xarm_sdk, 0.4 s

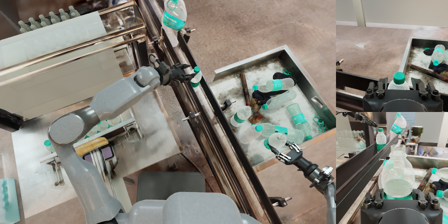R 351 -466 276, 75 53 -40, 58 -81 2, 60. L 678 -81 367, 52 -70 -48, -80 -60 1, 55. Camera 116 27 1228, 37 1 -93, 2 -100 0
right.set_servo_cartesian([351.1, -466.4, 276.2, 177.4, -66.7, 38.0])
right.set_gripper_position(566)
left.set_servo_cartesian([678.0, -81.1, 366.5, 179.1, -61.0, -52.3])
left.set_gripper_position(522)

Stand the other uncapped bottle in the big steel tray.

right.set_servo_cartesian([351.0, -464.5, 208.3, 179.4, -66.5, 36.3])
right.set_gripper_position(177)
left.set_servo_cartesian([679.7, -79.9, 369.3, 180.1, -61.3, -53.3])
left.set_gripper_position(536)
